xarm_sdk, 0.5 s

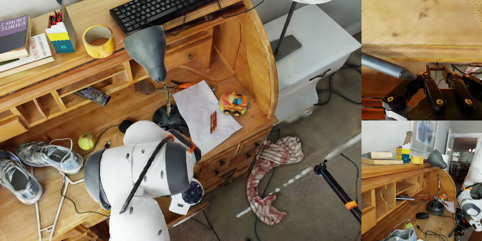R 413 -180 50, 39 1 -92, 16 -99 5, 31. Camera 32 -61 1311, 46 -16 -87, -33 -94 0
arm.set_servo_cartesian([413.3, -180.0, 49.7, 176.7, -22.7, 10.6])
arm.set_gripper_position(298)

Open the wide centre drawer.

arm.set_servo_cartesian([340.0, -190.6, 49.6, 175.6, -5.1, 9.5])
arm.set_gripper_position(4)
